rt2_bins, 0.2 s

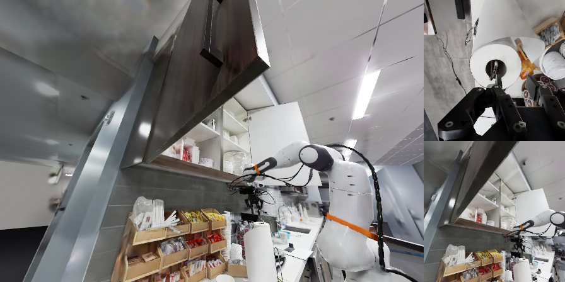R 435 -251 382, -1 -20 -98, 100 0 -1, 42. Camera 50 755 483, 58 -71 40, -79 -62 4

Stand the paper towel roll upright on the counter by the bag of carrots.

0 129 127 128 127 128 126 132
